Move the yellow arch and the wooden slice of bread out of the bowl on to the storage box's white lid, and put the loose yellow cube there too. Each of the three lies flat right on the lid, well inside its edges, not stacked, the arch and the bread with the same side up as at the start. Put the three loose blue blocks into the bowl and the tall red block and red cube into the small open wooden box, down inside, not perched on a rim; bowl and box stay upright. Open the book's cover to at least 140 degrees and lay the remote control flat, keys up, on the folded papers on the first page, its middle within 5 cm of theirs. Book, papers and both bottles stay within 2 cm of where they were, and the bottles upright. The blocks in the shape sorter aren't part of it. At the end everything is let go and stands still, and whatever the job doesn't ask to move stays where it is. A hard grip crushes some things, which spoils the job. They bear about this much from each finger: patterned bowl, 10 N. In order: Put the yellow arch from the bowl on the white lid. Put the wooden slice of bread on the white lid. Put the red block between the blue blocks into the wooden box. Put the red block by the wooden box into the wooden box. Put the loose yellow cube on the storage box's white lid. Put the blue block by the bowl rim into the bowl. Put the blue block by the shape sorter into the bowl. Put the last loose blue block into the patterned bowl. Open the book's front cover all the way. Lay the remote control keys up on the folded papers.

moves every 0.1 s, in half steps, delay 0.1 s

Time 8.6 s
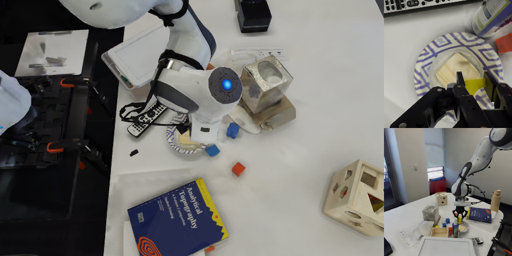C564 R498674337480594527577498564030e438520323

R389388543497502506490
R374380559497502506490
R396402545497504506490
R399394550496504504490
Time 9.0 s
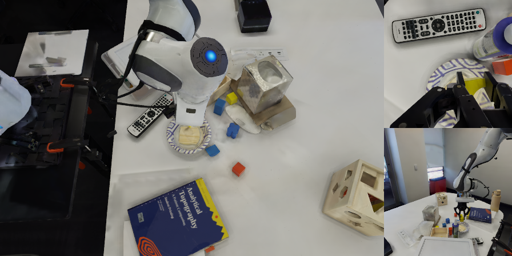C564 R488662345479594527575498566030e429508326

R401388557496506504490
R403380578496506504490
R409370592494504503490
R426398565494504503490
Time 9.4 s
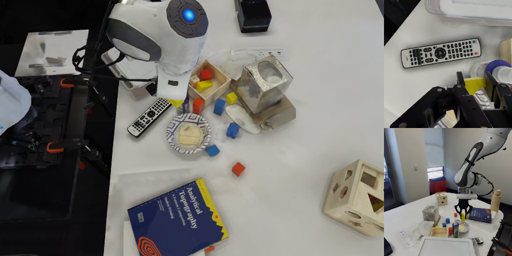C564 R479649356478594528576498565030e418498331

R436410561494504503490
R443420559494506503490
R445436566496506504490
R445448575496506504490
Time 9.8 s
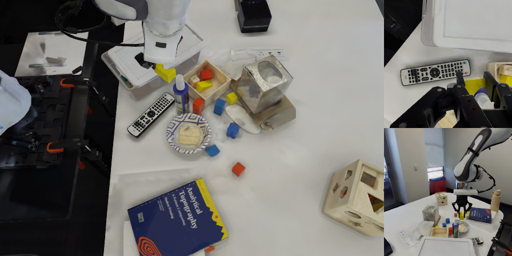C564 R475638368479594527575498566030e408492336

R441474573496506504490
R438494571496506504490
R439518561494506503490
R446536553494506500490
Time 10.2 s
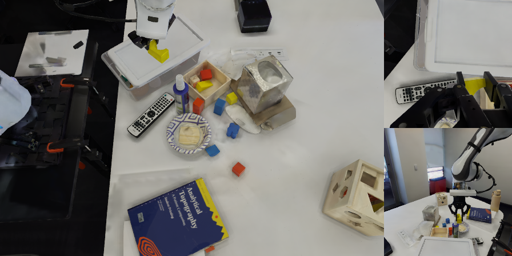C564 R469636382477593528575499566030e405491340

R450554546494506500490
R454566542494506500490
R457574539496506502490
R460576539496506502490
